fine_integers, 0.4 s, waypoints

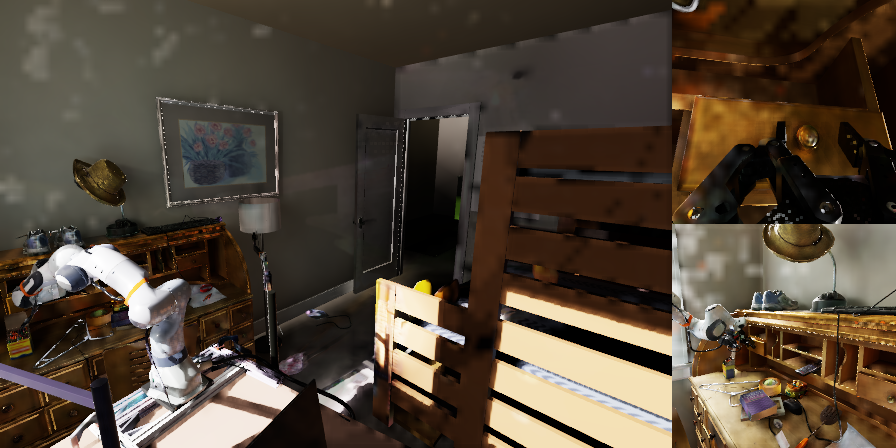R 900 133 198, 71 -1 -70, 3 100 1, 47. Camera -1104 565 919, 52 -83 -23, -85 -53 0
90035,13335,19799,458,23509,-13,4720

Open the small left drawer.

90410,12978,19867,481,23687,-188,4680
